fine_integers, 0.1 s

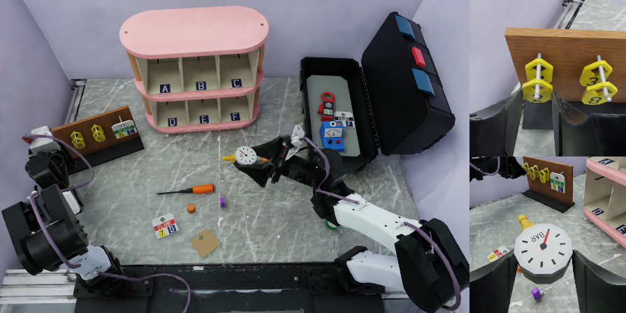R 253 -40 237, 40 91 8, 91 -39 -11, 54. L 347 498 122, 90 40 -19, 41 -91 0, 28. Camera -185 13 961, 52 -3 -85, -2 -100 2
25260,-3991,23677,-14654,-8402,-14729,5435,34661,49768,12177,-21914,-4691,-18056,2789

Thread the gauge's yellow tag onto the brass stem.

25249,-3986,23679,-14648,-8408,-14724,1333,34292,49570,12664,-22061,-4729,-17914,0
